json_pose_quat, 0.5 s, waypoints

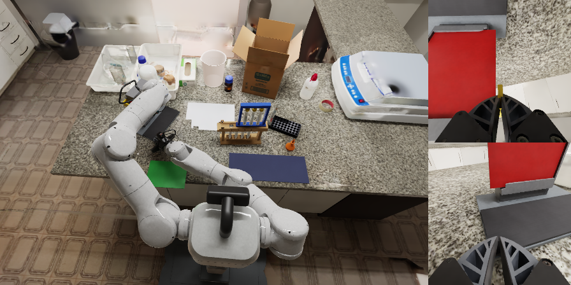R 501 390 20, 58 68 -44, 76 -65 0, 4. L 549 475 224, 27 65 -71, -92 39 1, 6. Camera -166 30 1079, 54 3 -84, 8 -100 1
{"right": {"position": [0.501, 0.390, 0.020], "rotation": [0.220, -0.770, -0.358, -0.479], "gripper": 0.004}, "left": {"position": [0.549, 0.475, 0.224], "rotation": [0.316, -0.509, 0.771, 0.213], "gripper": 0.006}}

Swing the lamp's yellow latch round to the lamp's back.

{"right": {"position": [0.502, 0.386, 0.010], "rotation": [0.215, -0.777, -0.358, -0.471], "gripper": 0.003}, "left": {"position": [0.545, 0.478, 0.224], "rotation": [0.324, -0.481, 0.789, 0.202], "gripper": 0.000}}
